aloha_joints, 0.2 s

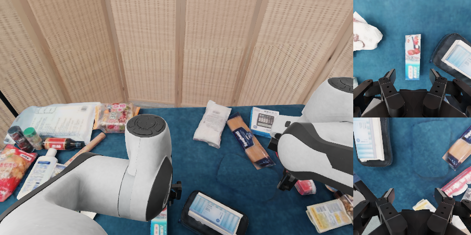R joints 10 -34 -14 -164 -11 130 -102, 329 -271 202, 0 -1 -100, 88 -48 0, 76. L joints 1 -37 -39 -170 -32 134 -57, 262 92 154, 0 0 -100, 7 -100 0, 66. Camera -4 36 784, 68 1 -73, 3 -100 1
[0.011, -0.650, -0.676, -2.960, -0.563, 2.344, -1.002, 0.77, 0.166, -0.589, -0.250, -2.859, -0.187, 2.276, -1.772, 0.89]

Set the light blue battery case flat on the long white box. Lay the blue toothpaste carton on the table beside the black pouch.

[0.016, -0.640, -0.679, -2.963, -0.564, 2.353, -1.001, 0.77, 0.166, -0.589, -0.250, -2.859, -0.187, 2.276, -1.772, 0.89]
